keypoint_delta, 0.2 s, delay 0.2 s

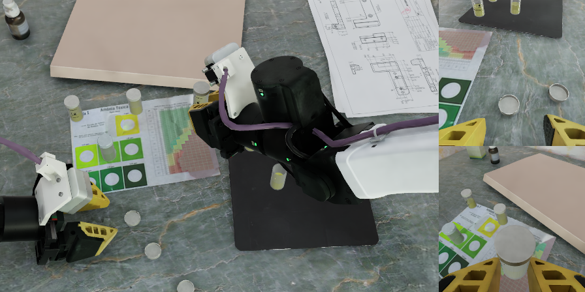R -14 601 460, -64 44 63, 73 7 68, 19. L -148 674 329, 86 44 25, 29 -3 -96, 43. Camera 711, 1 83 55, 100 -1 0

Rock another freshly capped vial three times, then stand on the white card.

R444520540588505569568501529 L515502513498502504503497496
